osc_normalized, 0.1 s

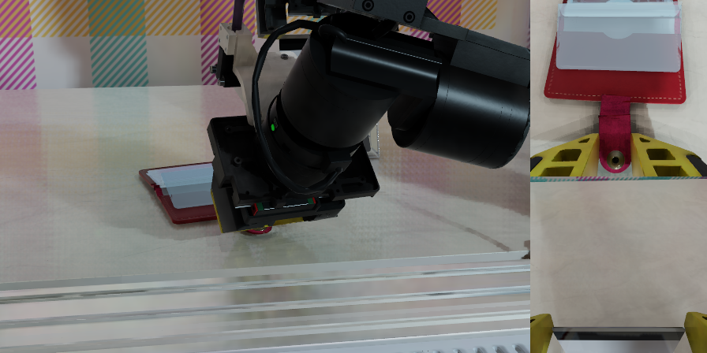R 377 -103 124, 84 -2 -55, -2 -100 1, 84. L 115 -1 15, 69 19 -70, 25 -97 -1, 19. Camera -373 65 197, 94 -14 -30, -14 -99 0

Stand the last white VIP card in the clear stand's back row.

[-0.010, 0.000, -0.030, 0.000, 0.000, 0.000, -0.71, 0.000, 0.000, 0.000, 0.000, 0.000, 0.000, 1.00]
